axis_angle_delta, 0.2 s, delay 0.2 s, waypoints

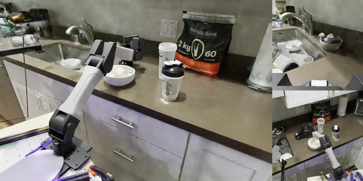R 636 190 45, 48 86 -15, 87 -49 0, 40. Camera -235 -456 427, 73 47 -50, 55 -84 1

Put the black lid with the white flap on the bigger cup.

position: -0.6 -0.8 6.7; rotation: -0.03 -0.93 -0.38 1.2; gripper: 0.0
